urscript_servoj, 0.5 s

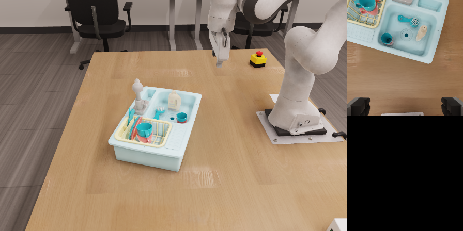R joints -1 -38 0 -159 0 121 46, 331 -7 315, 0 0 -100, -4 -100 0, 78. Camera 558 884 742, -6 -79 -61, -100 7 1
servoj([-0.0141, -0.6689, -0.0086, -2.7701, -0.0033, 2.1079, 0.8040])
rq_move(0)

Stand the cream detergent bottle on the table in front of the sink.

servoj([-0.0649, -0.2748, -0.0437, -2.5743, 0.0206, 2.1993, 0.9013])
rq_move(106)
